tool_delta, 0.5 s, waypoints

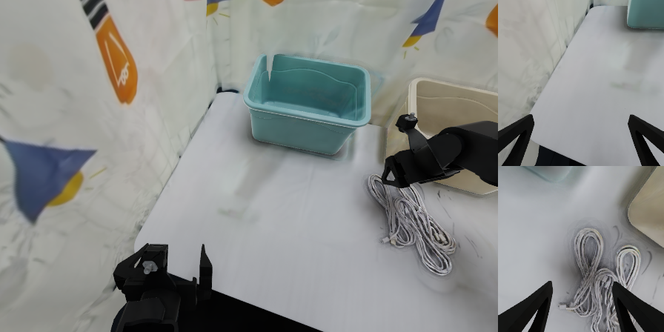R 343 451 233, -3 99 14, 98 0 22, 61. L -139 437 71, -7 53 85, 99 12 1, 99. Base. Camera 557, 0 86 50, 100 0 0

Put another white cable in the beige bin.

R487511566490485506502 L500500500500500500500 B500500500
